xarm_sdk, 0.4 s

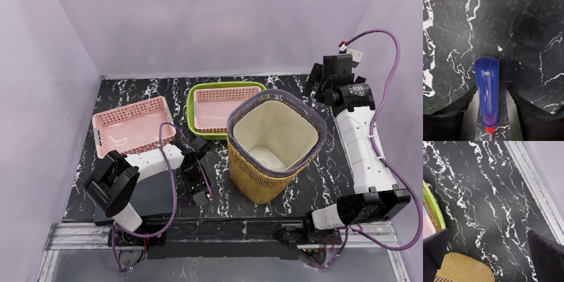R 363 -332 315, 72 -37 -59, -45 -89 0, 92. L 199 93 19, -16 -24 -96, -41 90 -16, 33. Camera -181 25 951, 51 1 -86, -1 -100 -2
right.set_servo_cartesian([363.3, -331.9, 315.4, 179.6, -53.8, -26.6])
right.set_gripper_position(846)
left.set_servo_cartesian([199.4, 93.1, 18.8, -170.5, -13.8, -157.7])
left.set_gripper_position(302)

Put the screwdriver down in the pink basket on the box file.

right.set_servo_cartesian([363.4, -331.9, 315.5, 179.6, -53.8, -26.6])
left.set_servo_cartesian([208.6, 90.2, 15.8, -169.9, -11.8, -157.2])
left.set_gripper_position(0)
